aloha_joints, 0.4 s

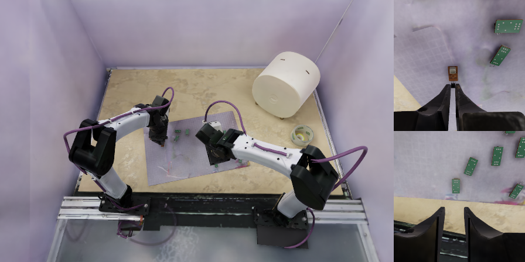R joints 56 92 63 -43 13 34, 194 -51 79, 35 12 -93, 34 -94 1, 25. L joints -20 97 59 -40 -4 -20, 281 200 35, 21 -1 -98, 0 -100 1, 5. Camera -139 -23 915, 48 7 -87, 8 -100 -3
[-0.355, 1.684, 1.031, -0.699, -0.069, -0.353, 0.05, 0.978, 1.604, 1.099, -0.752, 0.235, 0.586, 0.29]

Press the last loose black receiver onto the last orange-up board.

[-0.354, 1.744, 1.031, -0.706, -0.065, -0.344, 0.00, 0.978, 1.604, 1.099, -0.752, 0.235, 0.586, 0.29]
